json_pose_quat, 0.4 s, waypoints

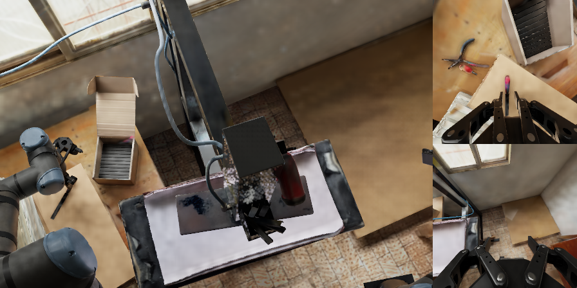R 376 -540 563, 47 -3 -88, -1 -100 2, 88. L 585 539 136, -19 4 -98, -57 -82 8, 30. Camera 145 83 1587, 32 -6 -95, -18 -98 0
{"right": {"position": [0.376, -0.540, 0.563], "rotation": [0.012, 0.970, -0.003, 0.243], "gripper": 0.088}, "left": {"position": [0.585, 0.539, 0.136], "rotation": [0.011, 0.948, -0.304, -0.099], "gripper": 0.030}}

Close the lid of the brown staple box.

{"left": {"position": [0.679, 0.517, 0.125], "rotation": [0.112, 0.875, -0.470, -0.037]}}
